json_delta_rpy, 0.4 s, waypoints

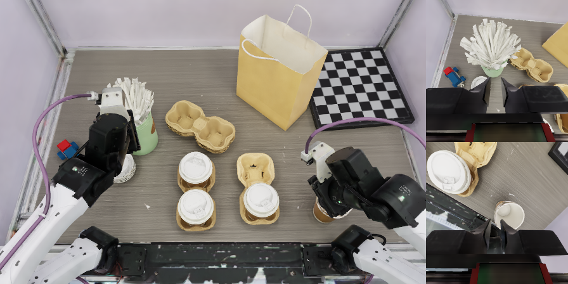R 114 -241 158, 46 22 -86, 58 -81 11, 24. L 275 239 215, 90 4 -44, 7 -100 5, 26. Camera -176 23 951, 49 0 -87, 0 -100 -1

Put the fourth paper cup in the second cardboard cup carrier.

{"right": {"position": {"x": -1.1, "y": 0.1, "z": -22.5}, "rotation": {"roll": -0.1, "pitch": 0.6, "yaw": 0.0}}, "left": {"position": {"x": 25.4, "y": 3.3, "z": -1.6}, "rotation": {"roll": -0.4, "pitch": -0.4, "yaw": 0.2}, "grip": 0.30}}
